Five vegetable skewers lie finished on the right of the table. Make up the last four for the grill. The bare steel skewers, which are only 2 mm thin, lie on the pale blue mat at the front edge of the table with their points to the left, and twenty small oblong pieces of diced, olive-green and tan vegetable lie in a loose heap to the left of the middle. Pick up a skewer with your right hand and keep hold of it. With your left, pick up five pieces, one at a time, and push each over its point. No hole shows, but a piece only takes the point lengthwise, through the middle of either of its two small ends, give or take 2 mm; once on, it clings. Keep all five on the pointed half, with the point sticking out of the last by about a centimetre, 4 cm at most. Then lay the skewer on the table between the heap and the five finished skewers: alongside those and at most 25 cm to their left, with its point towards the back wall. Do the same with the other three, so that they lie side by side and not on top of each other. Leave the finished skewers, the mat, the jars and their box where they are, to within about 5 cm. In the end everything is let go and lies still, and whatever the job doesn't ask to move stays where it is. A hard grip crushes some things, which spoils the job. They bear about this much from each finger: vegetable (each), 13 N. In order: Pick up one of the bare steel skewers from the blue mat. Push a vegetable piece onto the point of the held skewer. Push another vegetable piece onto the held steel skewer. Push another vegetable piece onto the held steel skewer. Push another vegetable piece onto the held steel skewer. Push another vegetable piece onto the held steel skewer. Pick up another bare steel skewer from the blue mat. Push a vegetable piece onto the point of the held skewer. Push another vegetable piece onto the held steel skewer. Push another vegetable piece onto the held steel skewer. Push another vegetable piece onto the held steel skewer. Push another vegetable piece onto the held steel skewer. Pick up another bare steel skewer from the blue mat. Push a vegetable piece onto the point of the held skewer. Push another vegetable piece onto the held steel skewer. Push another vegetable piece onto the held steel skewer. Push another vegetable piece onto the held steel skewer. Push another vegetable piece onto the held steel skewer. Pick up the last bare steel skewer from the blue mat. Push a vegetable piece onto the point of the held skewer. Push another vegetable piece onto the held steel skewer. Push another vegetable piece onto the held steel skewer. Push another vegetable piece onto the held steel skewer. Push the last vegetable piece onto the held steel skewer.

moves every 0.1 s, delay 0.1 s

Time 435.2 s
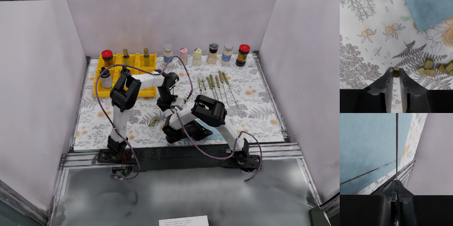C552 R549778436575543551535410525001 L492780473520597490455500410010

L551489521501521504500
L541490511500519504500
L528491496499515504500
L520492486499512503500
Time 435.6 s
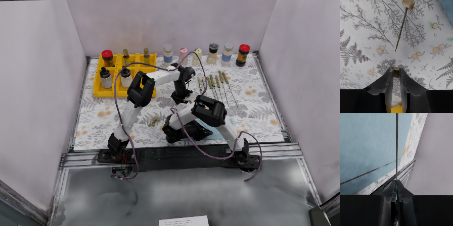C552 R549778436575543551535410525001 L508779482518598489440502420010

L510493484499508503500
L505492489499505502500
L504492496
L504492499
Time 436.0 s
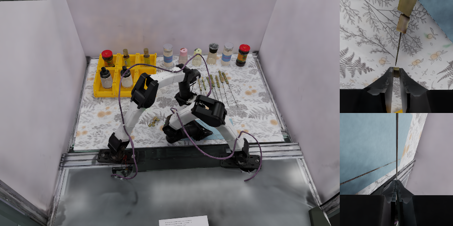C552 R549778436575543551535410525001 L513779479513598486433499426010

L503494499
L503494499
L503495499
L502496499
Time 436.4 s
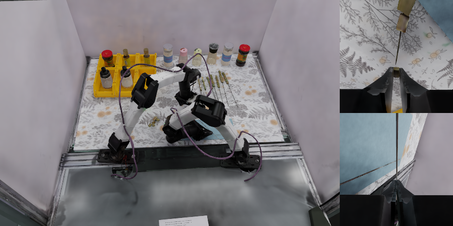C552 R549778436575543551535410525001 L513778479513598486432499426010

L501498499
hold
hold
hold
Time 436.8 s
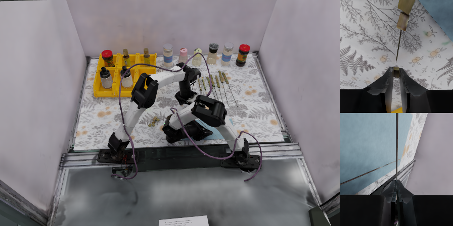C552 R549778436575543551535410525001 L513777479513598486432499426010

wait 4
L502500499500501499500
L504500496
L507500493500503499500
L510500490500504499500
L512500487500505499500
L513500485500505499500
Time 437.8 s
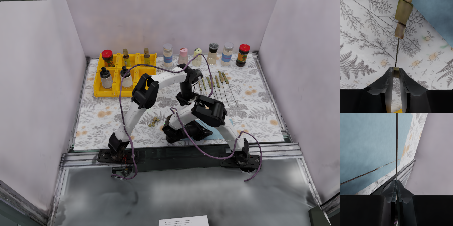C552 R549778436575543551535410525001 L515777477513598486430499429010

L513500485500505499500
L513500484500505499500
L510500488500503499500
L507500491
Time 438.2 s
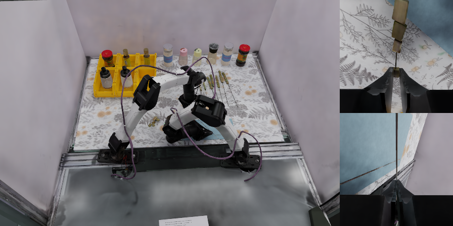C552 R549778435575543551535410525001 L518778473511598486427499432010

L505500494
L503500496
L502500497
L502500497
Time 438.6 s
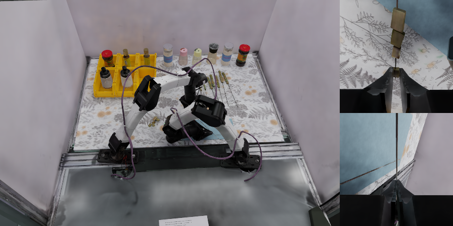C552 R549778435575543551535410525001 L519778472511598486425499433010

L501500497
L501500497
L501500497
L501500497
L500500497
L500500498
L500500498
L500499498
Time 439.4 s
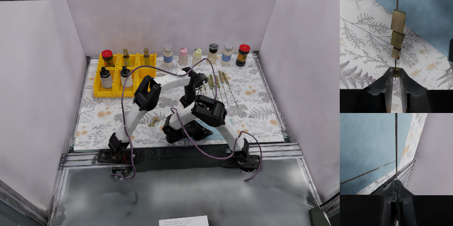C552 R549778435575543551535410525001 L520778471511598486425499433010

L499499498
L499499499
L499498499
L500497499
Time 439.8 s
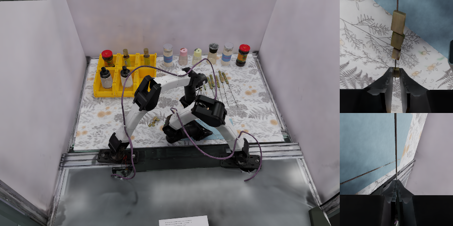C552 R549778435575543551535410525001 L520778471512598485426499433010

L500498499
L500498500
L500498501
L500498501
L499498501
L499498501
L499498501
L499499501
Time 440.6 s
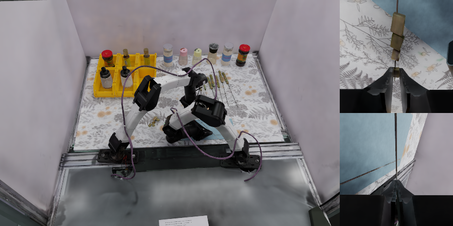C552 R549778435575543551535410525001 L520778471512598485426499433010

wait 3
L503500497500502501500
L506500493500503501500
L511500488500505501500
L514500485500506501500
L514500486500505501500
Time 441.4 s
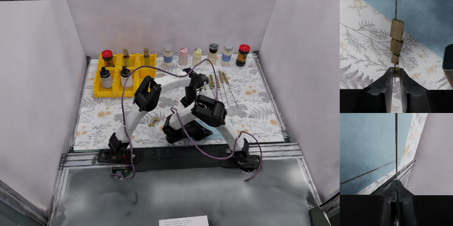C552 R549778435575543551535410525001 L521778469512598485424499435010

L512500489500503500500
L509501493500502500515
L507502495499501500515
L506502497499501500512
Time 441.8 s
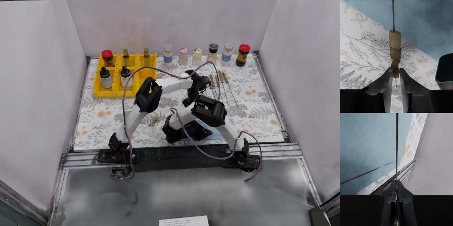C552 R549778435575543551535410525001 L523777466511598485422500437012

L504502500
L503502503
L503501503
L503502503
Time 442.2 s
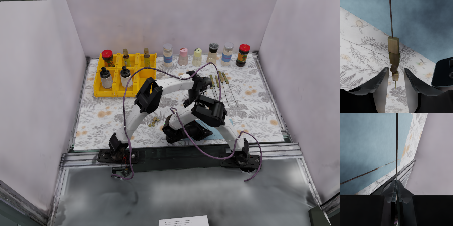C552 R549778435575543551535410525001 L525777465511598485421500438024

L500504504500499501500
L496507505499498502500
L491508510499496502500
L488506516499495501500
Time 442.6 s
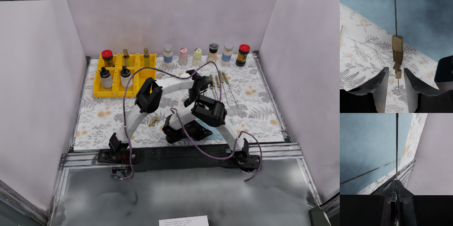C552 R549778435575543551535410525001 L525776465512598485421500438024

L479495528500492501500
L472485537500489501500
L467482534499473501500
L466484527499458501500
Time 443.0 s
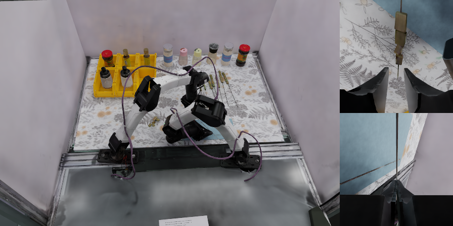C552 R549778435575543551535410525001 L521773472514598486427501432024

L466496510497442501500
L469498499498432500500
L472497496501425498500
L477495502505421497500
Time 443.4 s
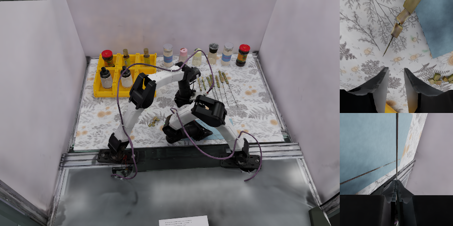C552 R549778435575543551535410525001 L510774473515598488468493405024

L477497506507418497500
L476501508507417498500
L473503507507416498500
L472503507508416498500
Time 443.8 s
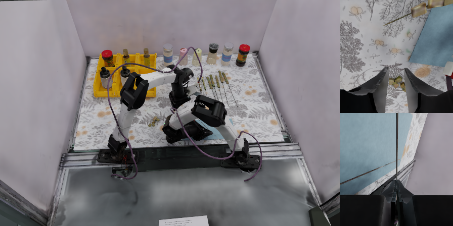C552 R549778435575543551535410525001 L502774470516599501539494408024

L471502506509416498500
L470501505510416499500
L469502504510416500500
L467504502510415501500
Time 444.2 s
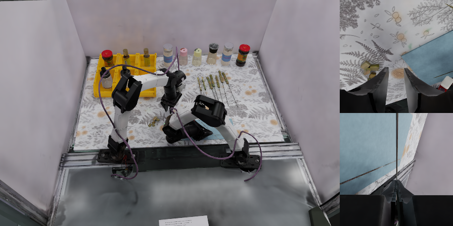C552 R549778435575543551535410525001 L493775466508599513592498460024

L465505501510415502500
L463506499510415503500
L462505496509420504500
L461506494507424505500
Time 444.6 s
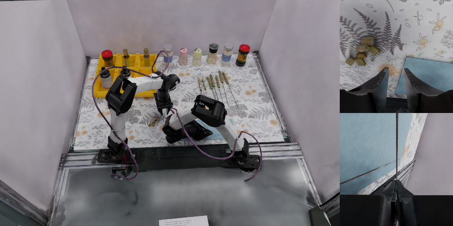C552 R549778435575543551535410525001 L486777463494598517594500534024

L467510496506440505500
L471516499506454505500
L477514501505471505500
L481509503505483505500
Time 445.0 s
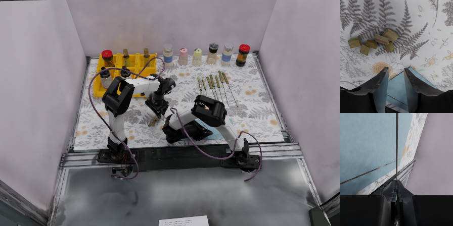C552 R549778435575543551535410525001 L481779460484598512563501578024

L486503507506490504500
L486502507505494505500
L486502507505496505500
L486502507505498505500
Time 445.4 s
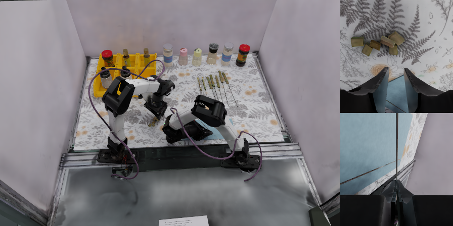C552 R549778435575543551535410525001 L480780459483598511555500584024

L487502505504499504500
L491501504503499503500
L496500503
L499500502
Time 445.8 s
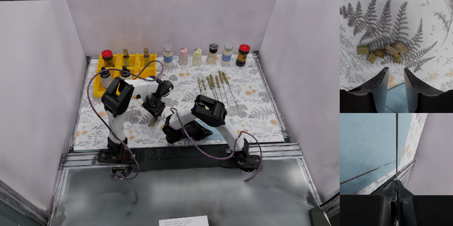C552 R549778435575543551535410525001 L477781460478597513553500585024

hold
hold
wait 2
L499500498499515500500
L497499497499529500500
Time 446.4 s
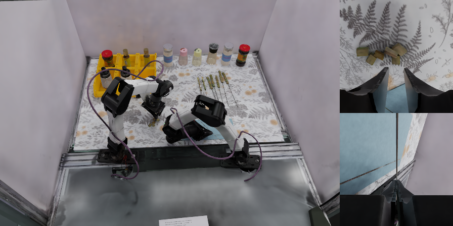C552 R549778435575543551535410525001 L477781461478596514553500585024

L494498494499550500500
L492496493500565500500
L494496492500577500500
L496496492499583500500
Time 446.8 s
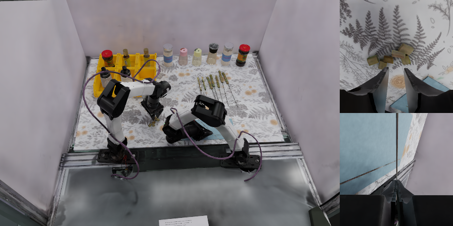C552 R549778435575543551535410525001 L473781458484596521582501558024

L498497491499587500500
L499498490499588499500
L499498489499587499500
L500498489500585498500
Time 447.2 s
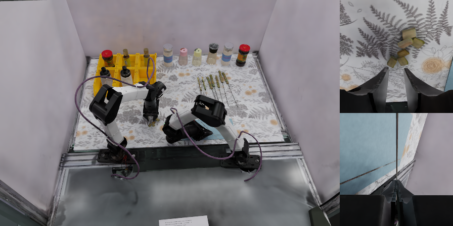C552 R549778435575543551535410525001 L470780455499597525600502496024

L503504492500569497500
L505511494500553497500
L508511497500534496500
L509507500500521496500
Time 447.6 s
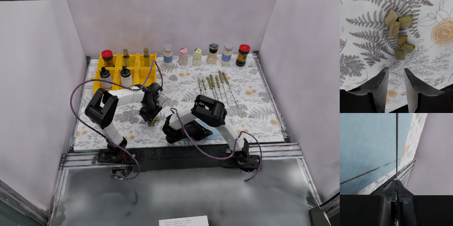C552 R549778435575543551535410525001 L467781452513597518574503433024

L510503502500513495500
L510501502500508495500
L510501502500506495500
L509501501499505495500
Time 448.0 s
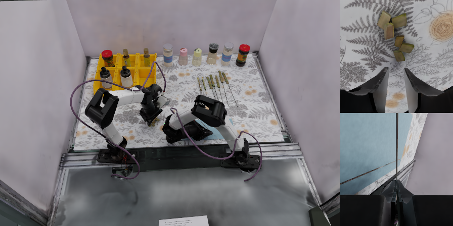C552 R549778435575543551535410525001 L467782452515597517566503425024

L508501500499504496500
L505501500499502497500
L503502499
L501502499
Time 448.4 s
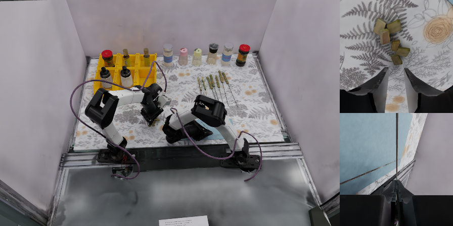C552 R549778435575543551535410525001 L469782452520597517563500423024

hold
hold
hold
L500504501
L501506502
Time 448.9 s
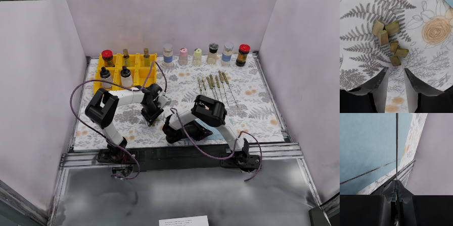C552 R549778435575543551535410525001 L469782452521597516563499423024

L502508503501500500500
L502508504
L502508504
L502508504
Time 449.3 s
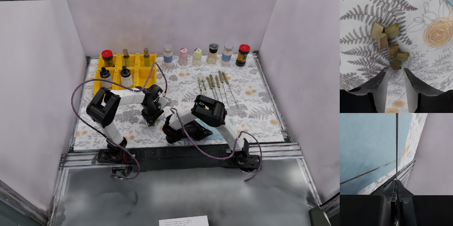C552 R549778435575543551535410525001 L470784452520597516563499423024

L501507503
L499506500
L498505498500500501500
L498503498
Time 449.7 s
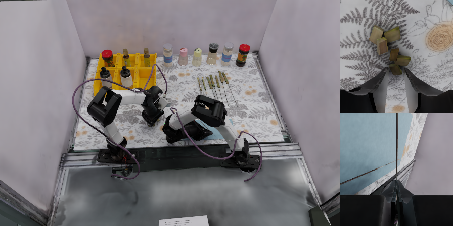C552 R549778435575543551535410525001 L470787453520597516563499423024

hold
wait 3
L499500501500499500495
L499500501500499500495
L499500501500499500494
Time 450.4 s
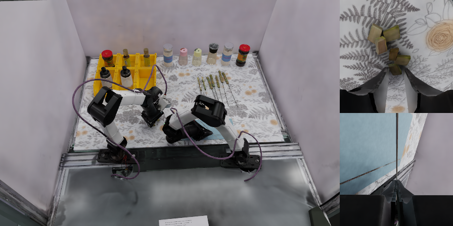C552 R549778435575543551535410525001 L469787452520597515563499423023

L499500501500500500494
L499500500500500500495
L499500500500500500494
hold
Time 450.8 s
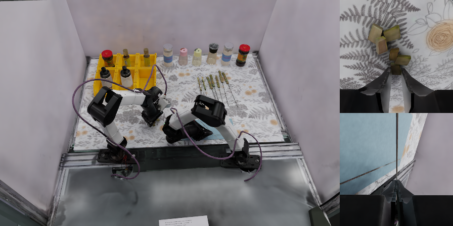C552 R549778435575543551535410525001 L469787452520597515563499423014

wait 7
L502487501500502500500
L504474503500504500500
L522471516500522501500
L541470530501539500500
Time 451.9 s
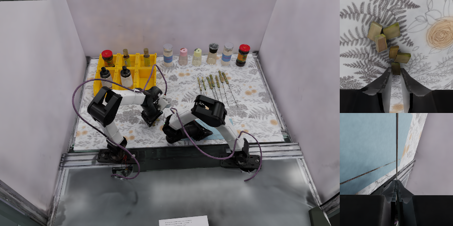C552 R549778435575543551535410525001 L469786452519597514562499421013

L558477540501555499500
L562488537499565501500
L562491533498570502500
L561488533498572501500
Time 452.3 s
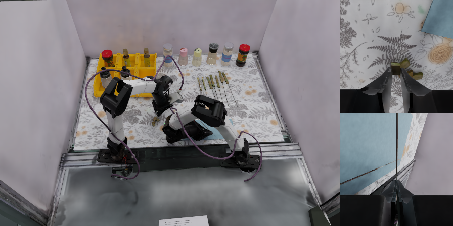C552 R549778435575543551535410525001 L484781467523597506522501402013

L558487531498571501500
L554487527497571501500
L545490514496562502500
L537491502495554503500
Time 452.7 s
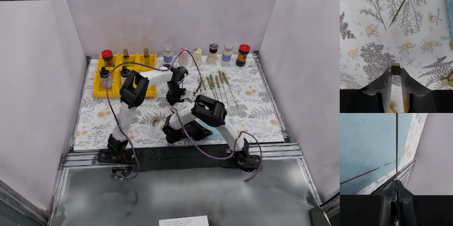C552 R549778435575543551535410525001 L503779483522597494459504409013

L525493484495539503500
L520493473494527503500
L512493473494517502500
L509493480495510501500
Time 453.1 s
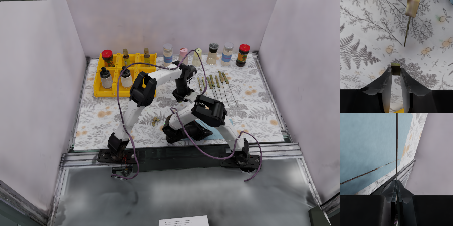C552 R549778435575543551535410525001 L510779485517598487431503428013

L506494487496505500500
L504495489496503500500
L504495490497502500500
L504495490497502500500
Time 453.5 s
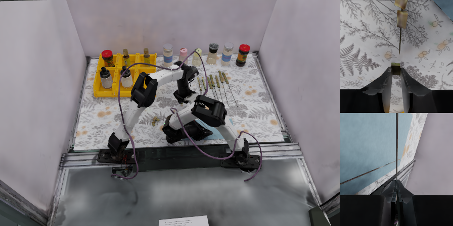C552 R549778435575543551535410525001 L512778482515598485425501433013

L504496491497501500500
L504497493
L503499495
L502501496
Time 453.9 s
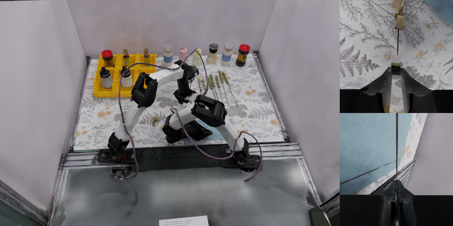C552 R549778435575543551535410525001 L513777481515597482425500434013

L500501499
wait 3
L502500499501501500500
L504500497
L507500493501503500500
L510500490501504500500
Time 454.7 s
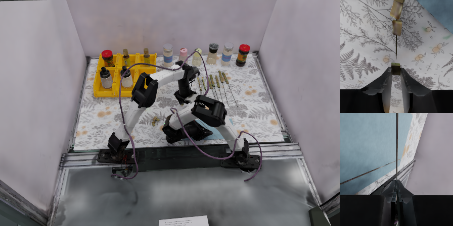C552 R549778435575543551535410525001 L513777479514597481424499435013

L512500487500505500500
L513500486500505500500
L513500485501505500500
L513500484501505500500
